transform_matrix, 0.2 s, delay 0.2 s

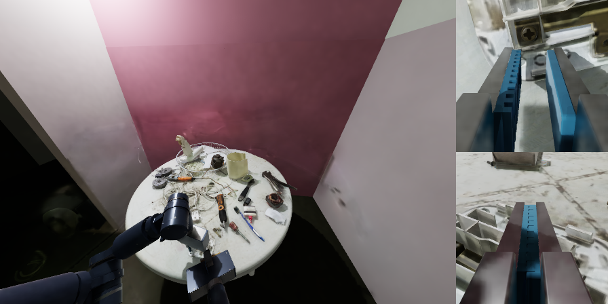R 437 106 35, 88 38 -29, 40 -92 0, 0. L 420 155 31, 1 -1 -100, -33 -94 0, 12. Base. Camera 142 -1 666, 88 1 -48, 1 -100 0
right matrix: 0.269 0.395 0.878 0.437 0.111 -0.919 0.379 0.106 0.957 -0.005 -0.290 0.035; gripper: 0.000
left matrix: 0.945 -0.328 0.010 0.420 -0.328 -0.945 -0.006 0.155 0.012 0.003 -1.000 0.031; gripper: 0.012
base: 0.000 0.000 0.000

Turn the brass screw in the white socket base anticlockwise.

right matrix: 0.272 0.401 0.875 0.438 0.115 -0.916 0.384 0.107 0.955 -0.004 -0.296 0.032
left matrix: 0.945 -0.328 0.009 0.419 -0.328 -0.945 -0.006 0.155 0.011 0.003 -1.000 0.030; gripper: 0.011
